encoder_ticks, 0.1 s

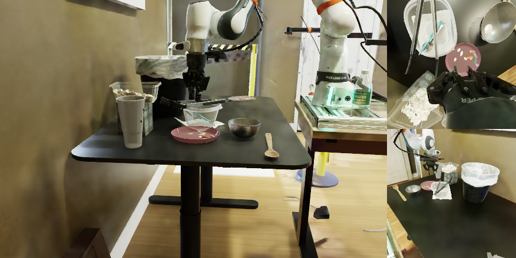R joints 1 28 24 -118 -19 145 -9, 543 257 151, 4 3 -100, -73 68 -1, 36. Camera 328 1552 388, 16 -95 -27, -99 -17 0
2058,2362,2324,701,1829,3696,1943,36

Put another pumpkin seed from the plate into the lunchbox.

2064,2404,2314,695,1797,3730,1930,36
